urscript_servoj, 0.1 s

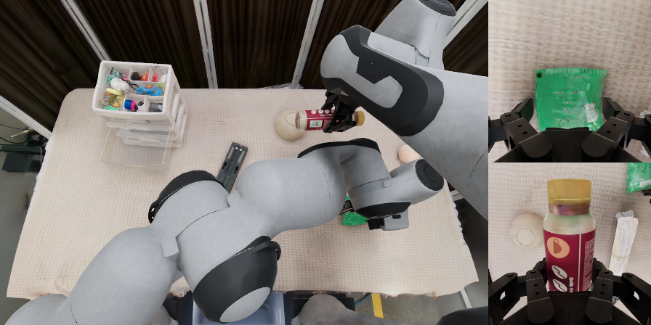R joints -6 -4 0 -130 15 123 29, 502 -256 250, -1 21 -98, -100 -3 0, 48. L joints -45 54 -25 -81 27 124 51, 308 -381 17, -1 9 -100, -9 99 9, 85. Camera 144 -36 845, 37 0 -93, -2 -100 -1
servoj([-0.0999, -0.0679, 0.0022, -2.2621, 0.2531, 2.1495, 0.5143]) # right
rq_move(112) # right
servoj([-0.7916, 0.9509, -0.4381, -1.4095, 0.4720, 2.1659, 0.8979]) # left
rq_move(1) # left

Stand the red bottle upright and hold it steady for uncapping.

rq_move(230) # right
servoj([-0.7934, 0.9422, -0.4396, -1.4307, 0.4711, 2.1758, 0.8880]) # left
rq_move(0) # left
